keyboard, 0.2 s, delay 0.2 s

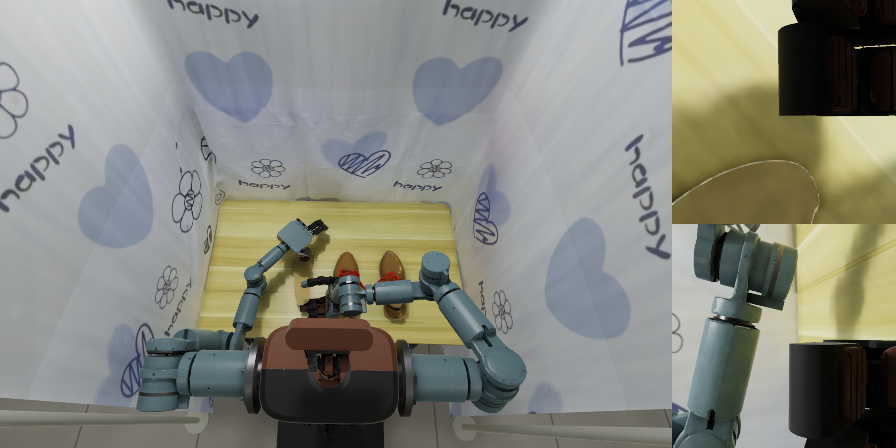R -110 1253 395, -98 -16 13, 20 -88 44, 102, tips -76 -56 119, -105 -172 114, -80 -183 111, -14 -81 62, 6 -92 53. L -110 1316 621, -11 99 1, 34 3 94, 138, tips -80 49 120, -114 203 94, -89 216 89, -12 82 61, 8 91 52. Camera 1360, 0 88 48, 100 -1 0

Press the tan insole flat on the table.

R> z3 L> f2 z2
